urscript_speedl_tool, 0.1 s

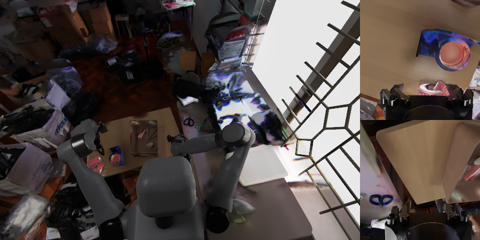R -73 1034 686, -17 65 74, -98 -14 -10, 51. L -598 1101 606, -12 99 2, 58 9 -81, 87. Camera 1223, -2 78 63, 100 2 0

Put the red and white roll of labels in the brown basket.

speedl(in_tool([0.000, 0.000, 0.000, 0.00, 0.00, 0.00]), a=5) # right
rq_move(109) # right
speedl(in_tool([-0.119, 0.012, 0.032, -0.11, -0.13, 0.16]), a=5) # left
rq_move(0) # left
